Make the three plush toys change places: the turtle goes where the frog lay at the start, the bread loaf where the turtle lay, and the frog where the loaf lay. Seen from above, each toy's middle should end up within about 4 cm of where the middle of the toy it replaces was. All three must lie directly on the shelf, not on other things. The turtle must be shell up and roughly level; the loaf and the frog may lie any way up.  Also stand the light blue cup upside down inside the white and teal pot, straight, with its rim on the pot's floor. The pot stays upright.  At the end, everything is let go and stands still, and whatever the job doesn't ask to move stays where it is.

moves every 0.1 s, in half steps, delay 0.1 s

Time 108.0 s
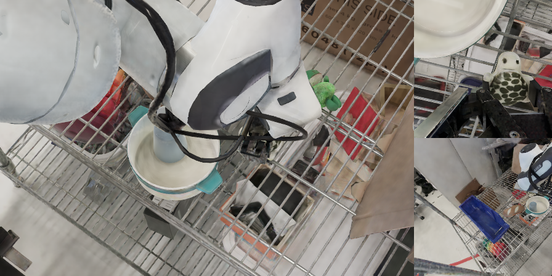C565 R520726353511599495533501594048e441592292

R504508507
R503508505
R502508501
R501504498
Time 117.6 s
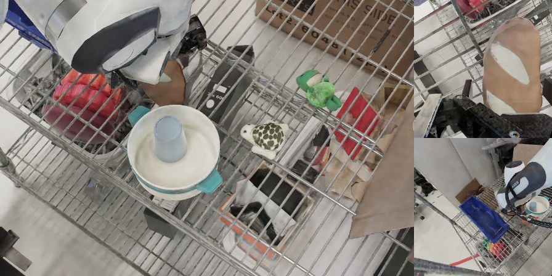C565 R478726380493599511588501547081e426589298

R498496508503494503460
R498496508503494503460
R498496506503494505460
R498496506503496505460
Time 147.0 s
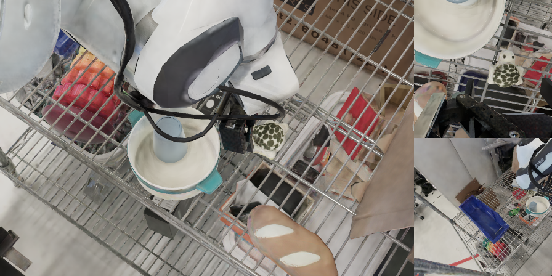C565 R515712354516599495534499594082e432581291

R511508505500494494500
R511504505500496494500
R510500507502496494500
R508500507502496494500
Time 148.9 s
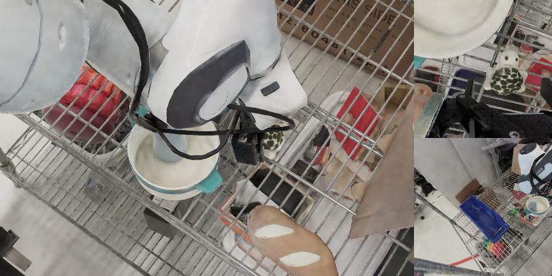C565 R519722354519598496527498596082e436588293

R514530508500490500500
R510522507500490500500
R509518505500492500500
R506518502500494500500
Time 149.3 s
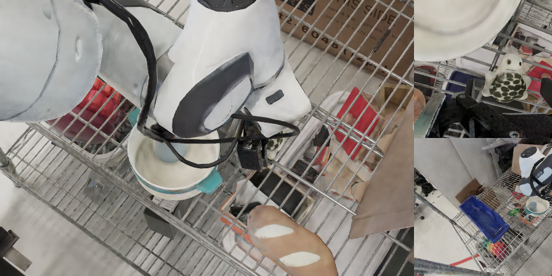C565 R520726355519598497524498597082e438591293

R502512499
R499508498
R497500497
R493494496
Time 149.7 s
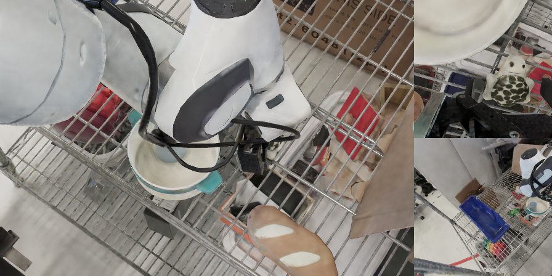C565 R520728354519598497524498597082e439592294

R495494496499496502460
R496494499498496501460
R496494499498496501460
R496494499498496501460
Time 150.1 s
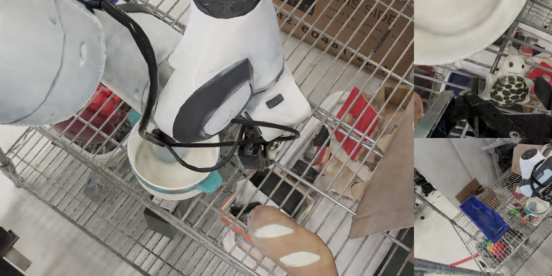C565 R520728355519598498524498597066e439592294

R496494499498496501460
R496494499498496501460
R497494497498496501460
R497494497498498501460
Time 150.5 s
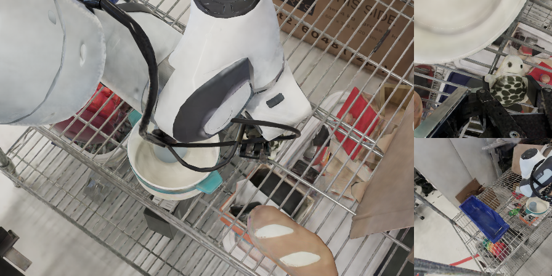C565 R520727355519598498523498597048e439592294

R497494497499498502460
R497494497
R497496497
R497496497
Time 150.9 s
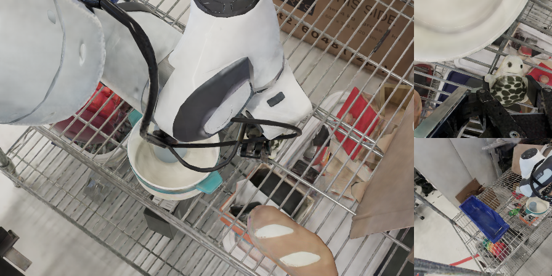C565 R520727355519598498521498598048e439592294

R497498497
R497498497
R499500498
R499500498
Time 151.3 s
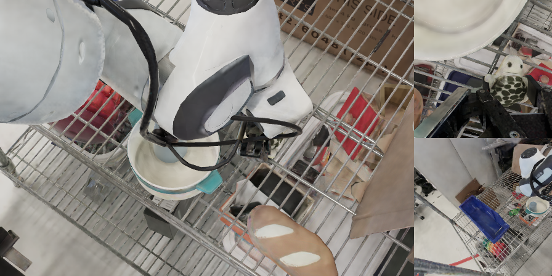C565 R520727355519598497521498598048e438591293

R499502496
R499502498
hold
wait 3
R499472498501496498490
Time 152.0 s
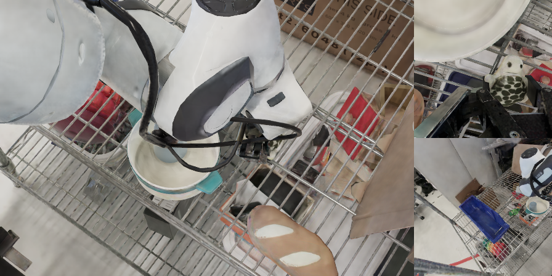C565 R520727354518598497522498598048e438591293

R497446495501492498490
R517436513501484498490
R535434531501478498490
R550442544501474498490
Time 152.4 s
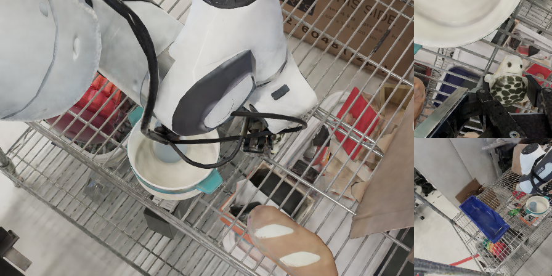C565 R521721356519598499517497598048e438588292

R567466555501470498490
R578490567501468496490
R585508573501468496490
R575522564499474496490
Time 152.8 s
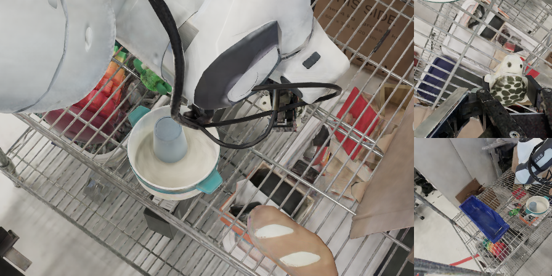C565 R527712362519598504503496600048e441588290

R570544560500478494490
R561554555500480494490
R553558553500480494490
R549556548500482494490
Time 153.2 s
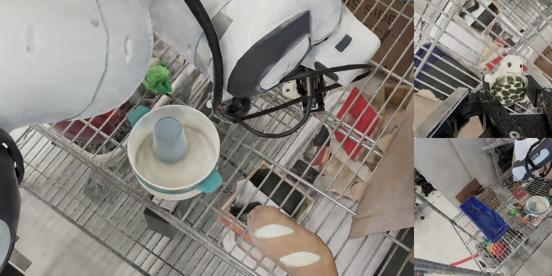C565 R535714368519598507492495600048e446596290

R544548542499486496490
R533544530499490496490
R523540521499494496490
R517538513499494496490
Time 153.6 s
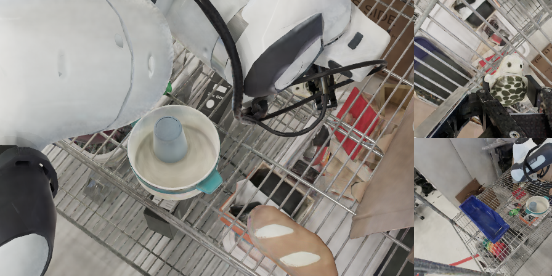C565 R539719372519598508486495599048e449604291

R512536510499496496490
R510534509499496496490
R510534509499496496490
R512530510500496494490
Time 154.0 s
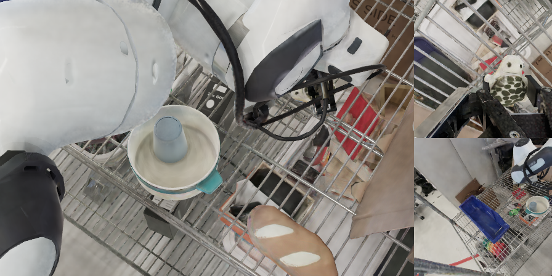C565 R538722371519598508485495599048e450607291

R513526512500496494490
R515522513502496494490
R516518515502498494490
R516518515502498494490
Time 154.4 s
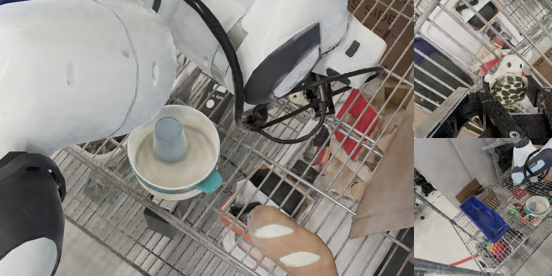C565 R538724371518598507484496599048e450608291

R516518515502498494490
R513518512
R511512512
R508504509
